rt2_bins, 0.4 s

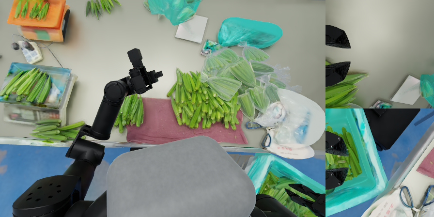R -1 -588 73, 29 24 -93, 64 -76 0, 23. L 545 54 120, 56 -24 -79, 17 -91 39, 27. Camera 153 11 862, 27 1 -96, 3 -100 0

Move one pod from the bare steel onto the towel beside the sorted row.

0 128 128 128 128 128 128 189 144 59 94 104 131 145 182
